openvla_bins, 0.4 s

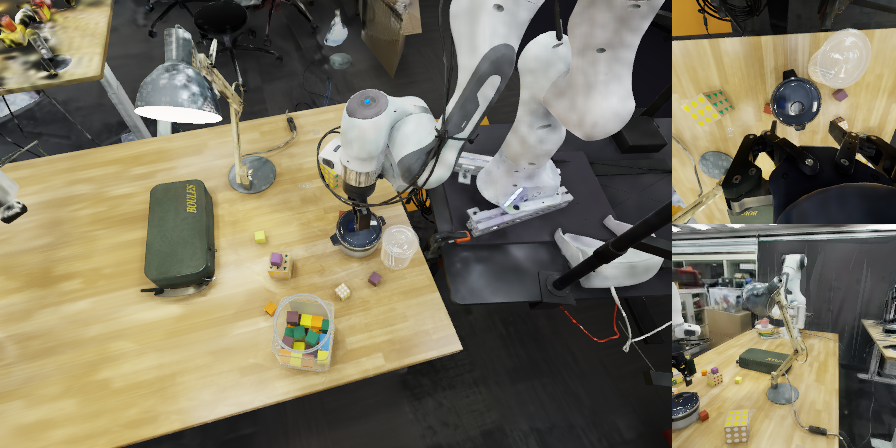R 49 -25 887, 0 51 86, 19 84 -50, 88. Camera 897, 0 -51 -86

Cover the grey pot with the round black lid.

128 119 114 128 128 128 255
